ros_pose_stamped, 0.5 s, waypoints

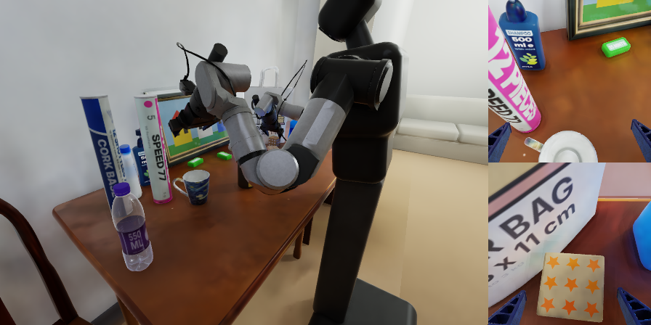R 500 -389 67, 11 -65 -75, -99 -9 -7, 78. L 438 319 271, 77 -23 -60, -26 -97 4, 103. Camera -142 802 476, 54 -74 -40, -81 -59 0
right_pose: {position: {x: 0.4999, y: -0.3892, z: 0.0665}, orientation: {x: 0.681, y: -0.642, z: 0.282, w: 0.211}}
right_gripper: {position: 0.0782}
left_pose: {position: {x: 0.4383, y: 0.3191, z: 0.2708}, orientation: {x: 0.887, y: -0.107, z: 0.442, w: 0.074}}
left_gripper: {position: 0.1034}

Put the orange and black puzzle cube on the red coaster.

right_pose: {position: {x: 0.5012, y: -0.3974, z: 0.0423}, orientation: {x: 0.683, y: -0.640, z: 0.282, w: 0.211}}
right_gripper: {position: 0.0780}
